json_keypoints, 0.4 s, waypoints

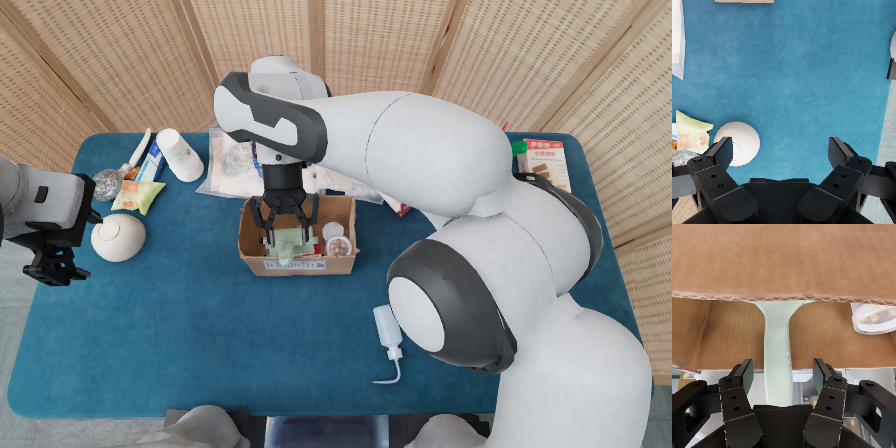R 393 94 163, -76 -8 -64, 10 -99 0, 54. L 321 396 292, -1 1 -100, -100 -6 1, 85. Camera 153 0 855, 37 0 -93, 3 -100 2
{"right": {"points": [484.6, 103.0, 239.9, 389.1, 130.6, 163.0, 396.6, 56.9, 163.0]}, "left": {"points": [321.7, 395.5, 411.8, 268.6, 393.1, 292.1, 373.3, 399.2, 291.5]}}

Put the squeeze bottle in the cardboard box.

{"right": {"points": [477.7, 98.8, 330.2, 405.9, 129.0, 231.2, 408.8, 52.3, 235.5]}, "left": {"points": [321.9, 395.4, 411.8, 268.5, 393.0, 292.2, 373.3, 399.2, 291.4]}}
